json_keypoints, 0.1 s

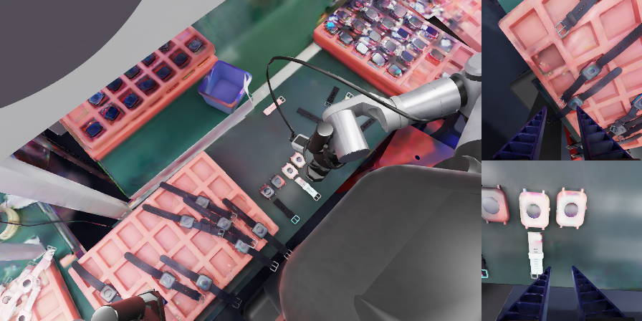R 179 -306 46, 0 1 -100, 8 -100 -1, 31. L 207 249 167, 0 0 -100, 87 -49 -1, 44. Camera 176 39 862, 24 -23 -94, -70 -71 0
{"right": {"points": [179.6, -307.4, 165.8, 177.2, -280.8, 46.0, 181.3, -332.1, 45.6]}, "left": {"points": [207.1, 248.6, 286.6, 234.5, 233.6, 166.4, 178.6, 264.5, 166.8]}}

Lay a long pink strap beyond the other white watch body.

{"right": {"points": [181.9, -342.5, 165.7, 177.9, -316.3, 45.7, 185.0, -368.7, 45.7]}, "left": {"points": [207.1, 248.7, 286.6, 234.4, 233.7, 166.4, 178.8, 264.5, 166.7]}}
